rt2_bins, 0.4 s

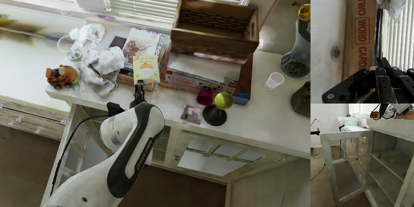R 766 -111 454, 98 4 -22, 22 0 98, 5. Camera 332 -178 1112, 46 1 -89, 3 -100 0

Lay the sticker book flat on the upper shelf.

0 128 128 154 128 127 128 255
